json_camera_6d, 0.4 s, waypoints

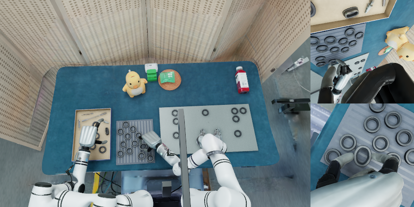R -69 251 1295, -36 53 77, -52 -80 31, 37, tips 23 97 117, 18 128 142, -2 80 88, -16 86 79, -35 85 78. L -283 147 1190, 59 -15 79, -16 -98 -7, 102, tips -9 63 143, -4 154 153, 10 74 84, 22 85 73, 39 88 65. Camera 1342, 0 -36 -93
{"right": {"position": [-0.069, 0.251, 1.295], "rotation": [-0.775, 0.292, -0.561, -0.522, -0.796, 0.306], "gripper": 0.037, "thumb": [0.023, 0.097, 0.117], "index": [0.018, 0.128, 0.142], "middle": [-0.002, 0.080, 0.088], "ring": [-0.016, 0.086, 0.079], "little": [-0.035, 0.085, 0.078]}, "left": {"position": [-0.283, 0.147, 1.190], "rotation": [-0.789, 0.081, 0.609, -0.157, -0.985, -0.073], "gripper": 0.102, "thumb": [-0.009, 0.063, 0.143], "index": [-0.004, 0.154, 0.153], "middle": [0.010, 0.074, 0.084], "ring": [0.022, 0.085, 0.073], "little": [0.039, 0.088, 0.065]}}

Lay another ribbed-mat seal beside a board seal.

{"right": {"position": [-0.068, 0.244, 1.289], "rotation": [-0.777, 0.288, -0.560, -0.515, -0.802, 0.303], "gripper": 0.034, "thumb": [0.023, 0.097, 0.117], "index": [0.018, 0.128, 0.142], "middle": [-0.002, 0.080, 0.088], "ring": [-0.016, 0.086, 0.079], "little": [-0.035, 0.085, 0.078]}, "left": {"position": [-0.283, 0.147, 1.190], "rotation": [-0.789, 0.081, 0.609, -0.157, -0.985, -0.073], "gripper": 0.102, "thumb": [-0.009, 0.063, 0.143], "index": [-0.004, 0.154, 0.153], "middle": [0.010, 0.074, 0.084], "ring": [0.022, 0.085, 0.073], "little": [0.039, 0.088, 0.065]}}
